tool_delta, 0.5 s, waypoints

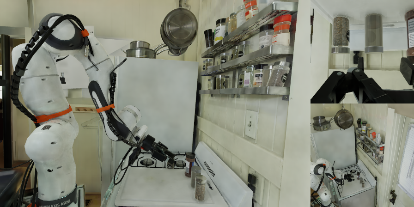R 98 311 695, 87 46 -16, 18 0 98, 55. Camera 473, 0 8 100, 100 -5 0

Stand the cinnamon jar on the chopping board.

done
